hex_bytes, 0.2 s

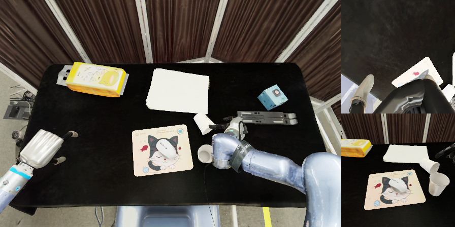R 194 747 256, -58 59 57, 81 35 46, 83, tips -22 77 134, -33 145 142, -31 77 86, -48 80 77, -59 83 58. L -370 659 136, 34 93 11, 45 -26 85, 81, tips 11 82 130, 26 152 141, 27 84 83, 38 88 64, 54 84 56. Camera 854, -1 93 37, 100 1 0

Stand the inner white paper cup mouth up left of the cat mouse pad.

7CE7FC83180080080018880080080080080080080080080080080080080080080085D7D27D67E18117EF238800800800800800800800800800800800800800800800
